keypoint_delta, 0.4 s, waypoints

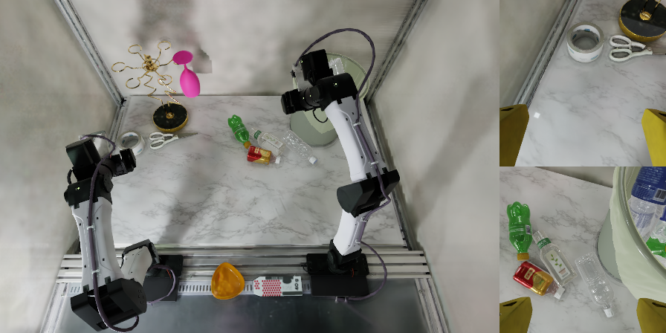R 161 642 602, -11 80 59, 96 -7 27, 70. L -413 713 435, -24 63 74, 95 0 31, 81. Camera 965, 1 87 50, 100 -1 0

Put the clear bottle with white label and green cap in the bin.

R434640569501535383470538459 L500500500504500501496500499
